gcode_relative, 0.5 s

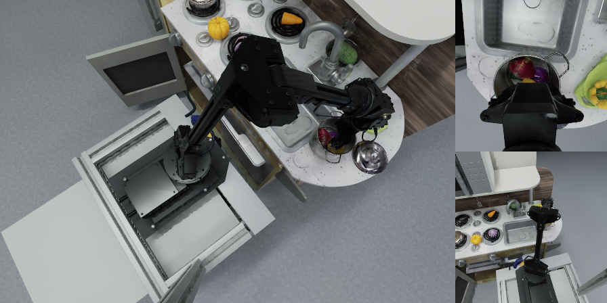R 325 -155 128, 0 0 -100, 99 12 0, 36. Camera -4 -153 675, 16 22 -96, 81 -58 0

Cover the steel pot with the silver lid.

G91 G1 X5.4 Y-8.7 Z30.8 A0.3 B0.6 C-0.5 S35.4
